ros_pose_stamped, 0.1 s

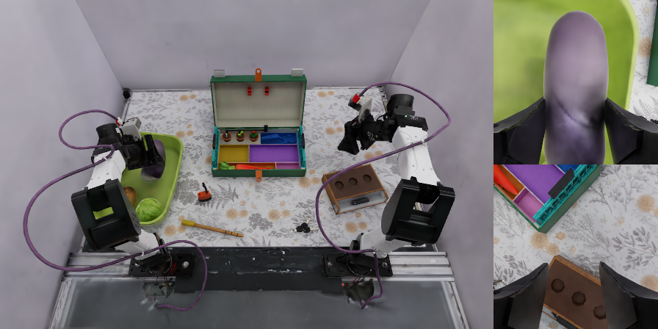R 345 -281 191, 49 59 -64, 69 -71 -12, 54. L 330 363 106, 62 -22 -75, 3 -95 30, 59. Camera -209 11 972, 51 3 -86, 1 -100 -3
right_pose: {position: {x: 0.3447, y: -0.2808, z: 0.1912}, orientation: {x: -0.848, y: -0.318, z: -0.370, w: 0.208}}
right_gripper: {position: 0.0540}
left_pose: {position: {x: 0.3305, y: 0.3626, z: 0.1062}, orientation: {x: 0.933, y: 0.066, z: 0.325, w: 0.140}}
left_gripper: {position: 0.0589}

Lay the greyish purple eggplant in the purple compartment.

right_gripper: {position: 0.0543}
left_pose: {position: {x: 0.3195, y: 0.3366, z: 0.1679}, orientation: {x: 0.938, y: -0.035, z: 0.306, w: 0.161}}
left_gripper: {position: 0.0180}
